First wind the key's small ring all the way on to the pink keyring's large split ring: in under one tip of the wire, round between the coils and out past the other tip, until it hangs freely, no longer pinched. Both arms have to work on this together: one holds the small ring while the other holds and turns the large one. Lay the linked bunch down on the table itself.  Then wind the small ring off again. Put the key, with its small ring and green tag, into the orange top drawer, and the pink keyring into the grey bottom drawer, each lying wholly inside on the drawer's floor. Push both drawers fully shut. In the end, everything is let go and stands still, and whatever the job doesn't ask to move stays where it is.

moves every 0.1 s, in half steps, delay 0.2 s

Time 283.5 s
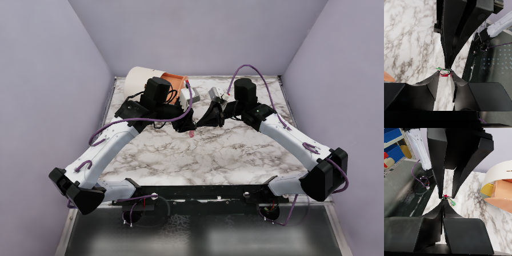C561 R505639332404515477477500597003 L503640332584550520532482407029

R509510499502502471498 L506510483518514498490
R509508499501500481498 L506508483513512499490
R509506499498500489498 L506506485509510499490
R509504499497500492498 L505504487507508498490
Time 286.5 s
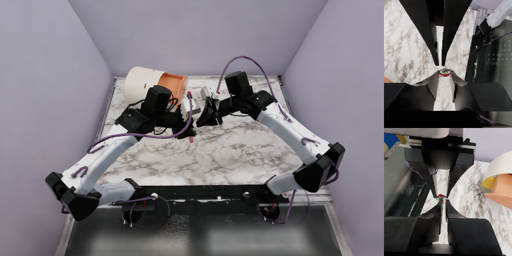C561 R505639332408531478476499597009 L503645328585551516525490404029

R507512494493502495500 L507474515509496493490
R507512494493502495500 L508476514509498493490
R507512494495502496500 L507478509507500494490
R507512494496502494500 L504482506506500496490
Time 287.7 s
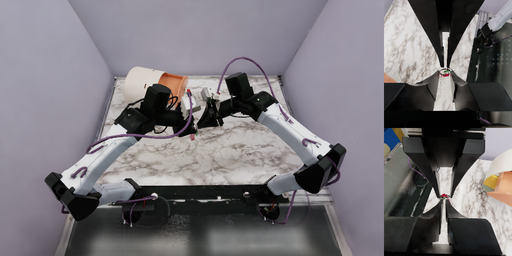C561 R506640331408532478477502597008 L504642330585548520526493404029

hold
L499508497
L499510497
L498510495
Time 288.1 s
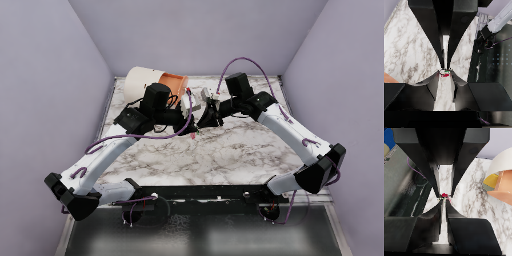C561 R506640331408532478478502597008 L504641330586546521526494404029

L497510497
R506498502 L497510497
R511496504 L497510497
R511496504 L497510497
R515494501500494506505 L497510497
R514490497501488515505 L499510497
R512490490498480529506 L499510497
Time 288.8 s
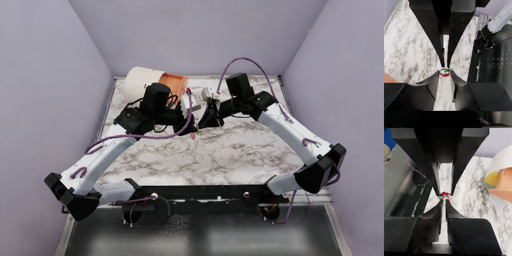C561 R507641332408533479479504598009 L504640330586546521526494404029

R509492482494474538500 L500510496
R503488482497476535500 L499510497
R499468487506482530500 L499508497
R497456490510486523500 L499506497
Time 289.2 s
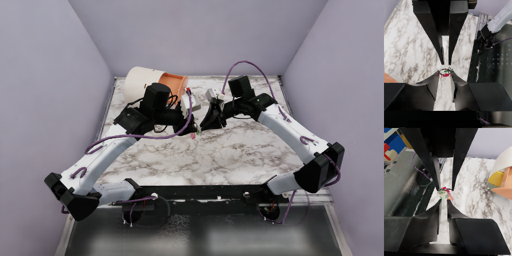C561 R509645331407525473474508596015 L504641330586546520526494404029

R499462491511490517500 L499504497
R501468492508494514500
R502470494507494511500
R502476494507496509500
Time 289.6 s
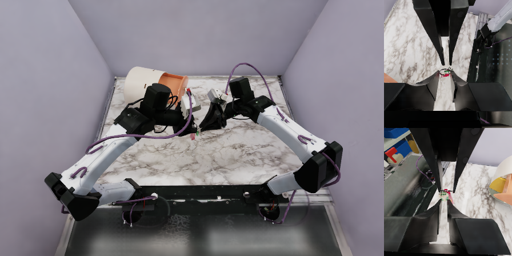C561 R509643331407519469469506595015 L504642330586547520526493404029

R504484495504498506500
R501490498
hold
hold
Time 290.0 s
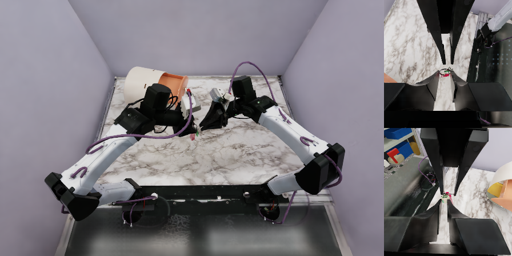C561 R509640330407515467467502594015 L504642330586548520526493404029

R499508502
R499508502
R499508502
R499508502
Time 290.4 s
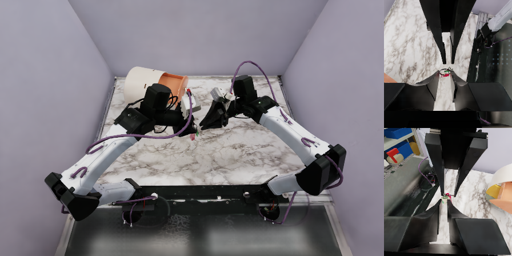C561 R509639330407514467467500594015 L504642330586548520526493404029

R499508502
R499506502
R499504502
R499504502
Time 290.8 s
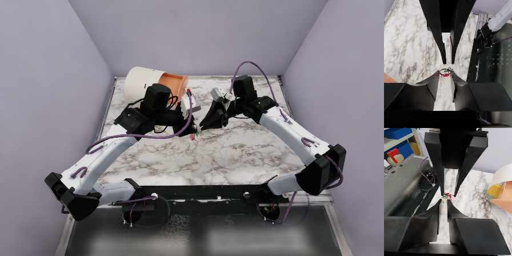C561 R509639330407515467467501594015 L504642330586548520526493404029

R499504502
R498504499510504502500
R494504498519506505500
R493502495529508509500
R491490495536510512500
R487482495534508513500
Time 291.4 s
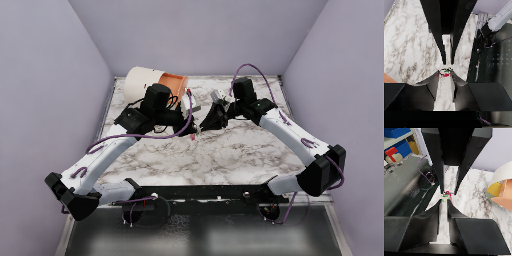C561 R509642330406515469469500595015 L504642330586548520526493404029

R482482497526506510500
R481486504519506507495
R481492506511504504500
R486494503507504503500
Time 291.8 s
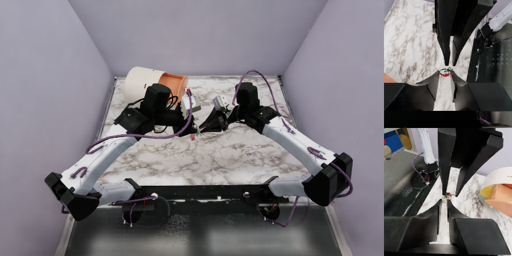C561 R508641328405515473471486595014 L504642330586548520526493404029

R491492501506502502500
R494494500
R494494500
R496494500
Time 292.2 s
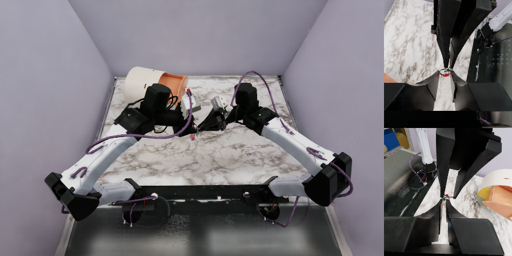C561 R507641328404514475473483595010 L504642330586548520526493404029

R496494500
R496496499
R496496499
R498494499
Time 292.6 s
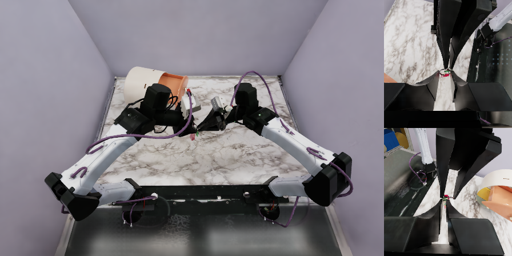C561 R507641328404514475473483595010 L504642330586548520526493404029

R498494499
R498494499
R498494499
R499494497
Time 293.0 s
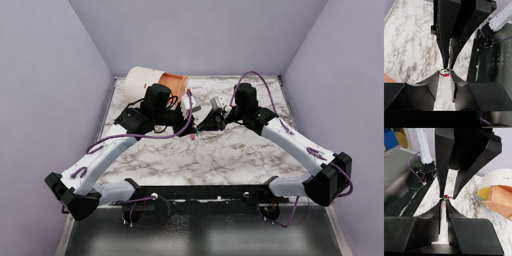C561 R506641329404515476473483595010 L504642330586548520526493404029

R499492497
R500490496
R500490496
R499492497
R499492497502498501495
R499492497502498501495
R500492496502498501495
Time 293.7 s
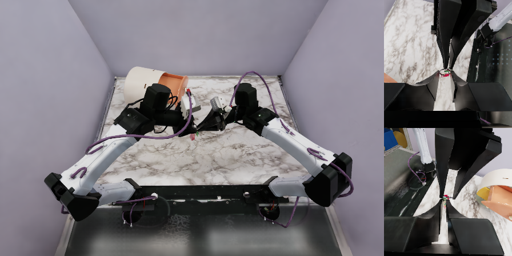C561 R506641329404515476474483595009 L504642330586547520526493404029

R499492497
R501492498
R501492498
R501492498502498501506
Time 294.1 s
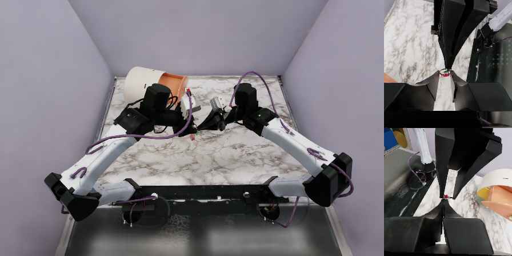C561 R506641328404515476474483595002 L504642330586547520526493404029

R501494498
R498494499
R498496499
R498496499
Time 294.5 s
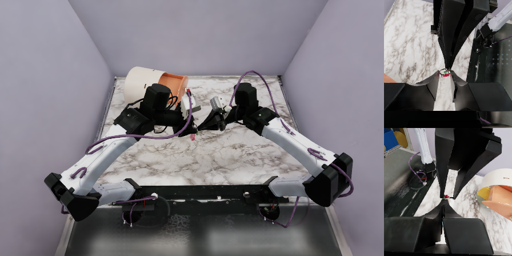C561 R506641328404516476473483595002 L504642329586547519525493404029

R498496499
R498496499
R498496499
R498496499
R500496500
R498496499
R498496499
hold
R499496497499500502490
R500498496
R500498496
R500498496
R501498496
R500498496
R500498496
R501498496
R501500496
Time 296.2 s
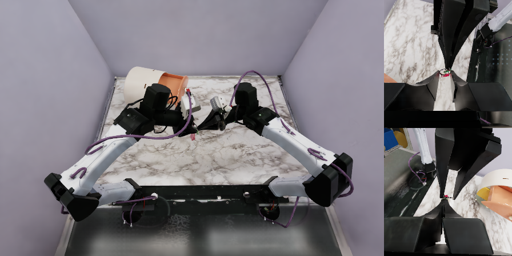C561 R506640328404515476474483595002 L504641330586547520526493404029

R501500496
R501502496 L500504500
R501502496 L501504503
R501502496 L500504500
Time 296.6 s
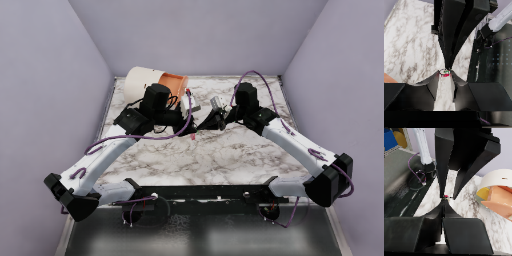C561 R506640328404515477474483595002 L504641330586547520526494404029

R501502496 L502504501
R501502496
R501502498495502496499 L498504499506504502490
R501500498492506493499 L497504497514508503490
R499500502487510489499 L496504494522512504490
R499500502484512485499 L495504492528514506490
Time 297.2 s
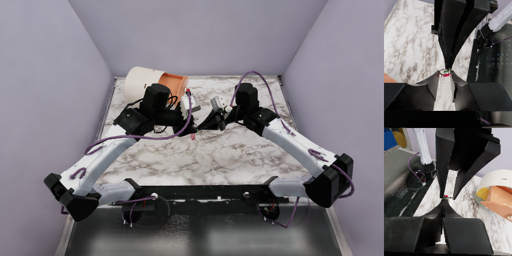C561 R506640328404515477474482595002 L504641330586547520525494403029

R498498506481514482499 L493506491530516505490
R496496509481516482499 L490504492532516506490
R497494514481518482499 L491502495532516506490
R498498516479518481499 L492504493532516506490
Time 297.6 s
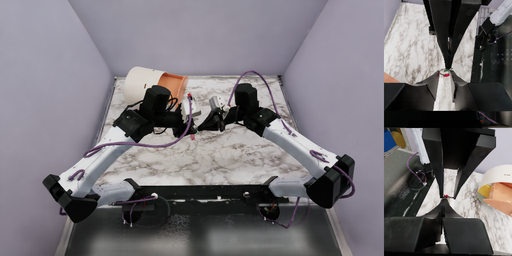C561 R506640328404518480477487597002 L504641329586547519520504402029

R499502519479520481499 L493506495532514506490
R499504519478518479499 L494508493532514506490
R498508516481516482499 L493508495524510505490
R500508517486512486499 L493508497515506506490
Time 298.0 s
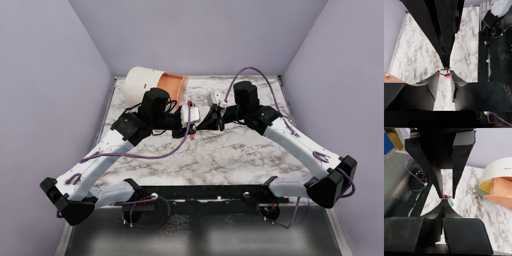C561 R506639328404522484483494598002 L504641328587545519512518402029

R498512516489508489499 L492512499507504505490
R498512516488506491499 L493512497
R499514515488506491499 L493512497
R499514515488506491499 L493512497
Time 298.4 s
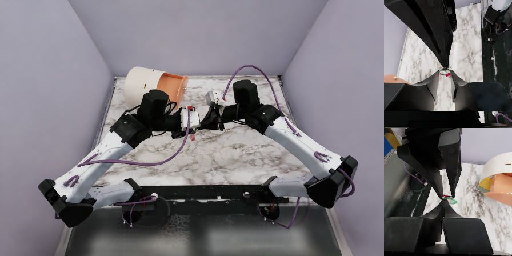C561 R506638328404525487486497599002 L504641328587544520509526404029

R499512513492506493499 L493512497
R500508511496504494499 L493508495
R500504511 L495502496
R501502509 L496500494
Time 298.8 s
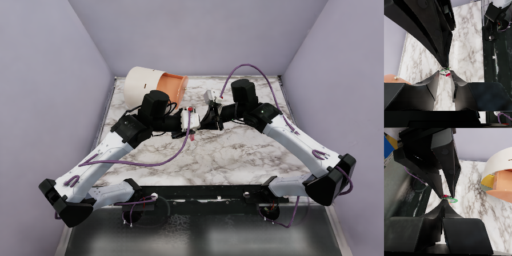C561 R505639329405527487487502599002 L503642328587545520508527404029

R502504507 L498496495
R502504505 L498496493
R502504505 L498498493
R502504505 L498496493
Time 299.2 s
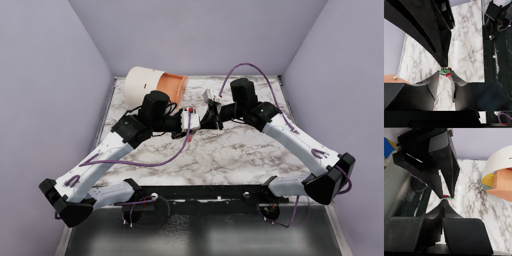C561 R505639329405528487487503599002 L503642328587546520507527404029

R502504505 L498496495
R502504505 L498496495
R502504505 L500496496
R500504504 L500496496
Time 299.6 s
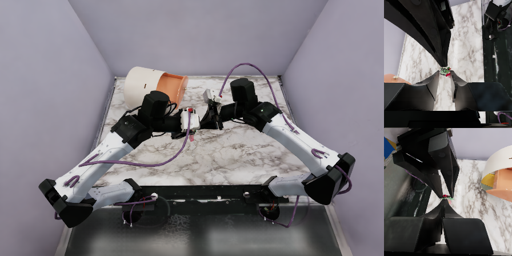C561 R505639329405528487487502599002 L503642328587546520507527404029

R501504503 L501496496
R501504503
R501504503
R501504503
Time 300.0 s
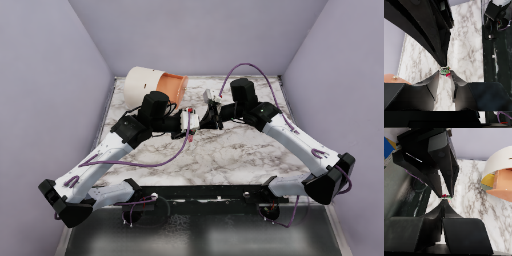C561 R505639329405528487487502599002 L503642328587546520507527404029

R499504502
R499504502
R499504502
R501504503
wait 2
L499498497514506503490
L500498496528514506490
L498498495541520511490
